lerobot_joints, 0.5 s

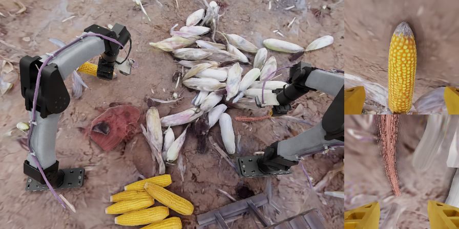R joints -22 92 50 -46 -4 -112, 243 -489 291, 5 5 -100, 100 0 5, 44. L joints -30 135 120 -69 -27 69, 455 232 342, 30 36 -88, -95 17 -25, 75. Camera -81 -1 991, 41 -6 -91, -7 -100 4
{"right_j1.pos": -22.4, "right_j2.pos": 92.1, "right_j3.pos": 49.7, "right_j4.pos": -45.9, "right_j5.pos": -3.6, "right_j6.pos": -112.4, "right_grip.pos": 48, "left_j1.pos": -29.6, "left_j2.pos": 134.9, "left_j3.pos": 119.5, "left_j4.pos": -69.1, "left_j5.pos": -27.5, "left_j6.pos": 69.2, "left_grip.pos": 81}

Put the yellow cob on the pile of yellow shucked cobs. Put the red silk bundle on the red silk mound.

{"right_j1.pos": -23.3, "right_j2.pos": 94.3, "right_j3.pos": 50.0, "right_j4.pos": -47.6, "right_j5.pos": -2.9, "right_j6.pos": -114.2, "right_grip.pos": 47, "left_j1.pos": -29.0, "left_j2.pos": 137.0, "left_j3.pos": 121.5, "left_j4.pos": -69.6, "left_j5.pos": -28.6, "left_j6.pos": 69.9, "left_grip.pos": 80}
